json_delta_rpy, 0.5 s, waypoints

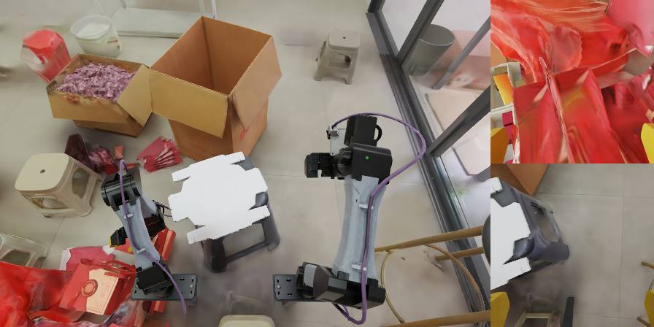R 271 -270 817, 49 1 -87, 1 -100 -1, 93. L 155 459 404, -40 86 -33, 7 -34 -94, 93. Camera -113 -43 1435, 54 1 -84, 1 -100 -1

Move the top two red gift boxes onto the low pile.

{"left": {"position": {"x": -2.9, "y": 25.2, "z": -34.7}, "rotation": {"roll": 12.3, "pitch": 0.6, "yaw": -2.4}, "grip": 0.95}}
